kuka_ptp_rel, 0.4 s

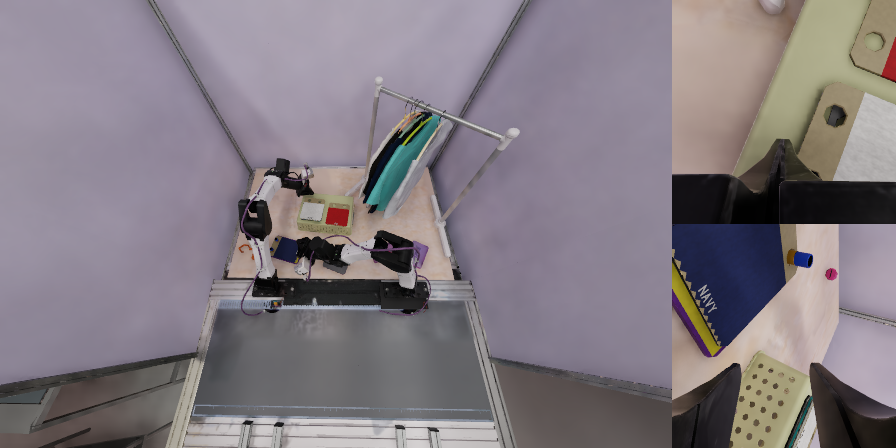R joints 72 111 57 25 -2 -86, 190 181 87, 23 85 -48, 24 43 87, 50. L joints -5 122 103 -43 53 55, 474 142 129, 20 -82 -53, -97 -25 3, 0. Camera -164 -15 962, 47 3 -88, 1 -100 -3

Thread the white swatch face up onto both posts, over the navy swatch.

R: PTP_REL {A1 4.71, A2 12.13, A3 6.68, A4 14.94, A5 30.99, A6 10.70}
R: GRIP(50.0)
L: PTP_REL {A1 0.11, A2 -0.28, A3 -0.45, A4 0.45, A5 -0.02, A6 -0.18}
